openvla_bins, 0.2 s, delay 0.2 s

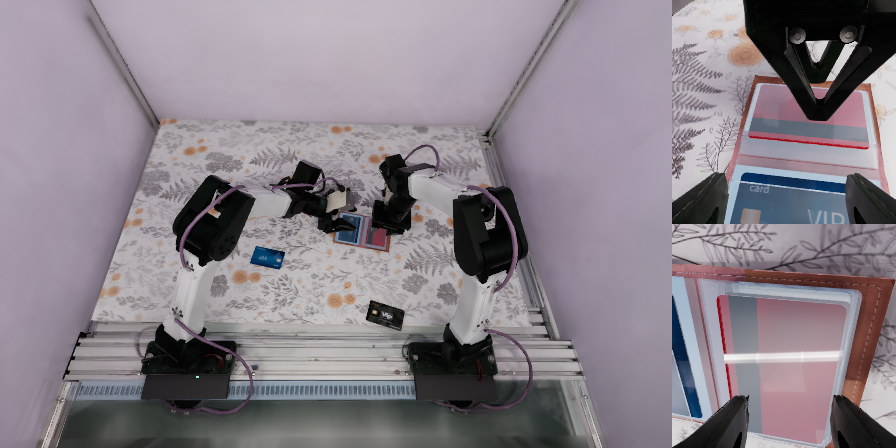R 127 18 936, -23 50 84, 96 23 12, 41. L 45 -16 934, 86 29 42, -6 87 -48, 58. Camera 850, 4 -49 -87

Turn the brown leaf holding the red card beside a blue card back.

128 128 128 129 129 128 115 132 129 128 128 130 131 158
